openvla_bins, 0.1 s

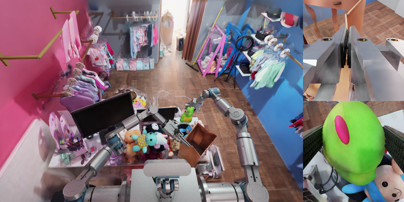R 352 79 1385, -8 36 93, 95 31 -4, 70. L 253 306 1056, 73 68 7, -54 63 -55, 1. Camera 1290, -1 -66 -75

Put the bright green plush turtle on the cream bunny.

128 129 130 128 128 128 148 128 128 128 128 128 128 0
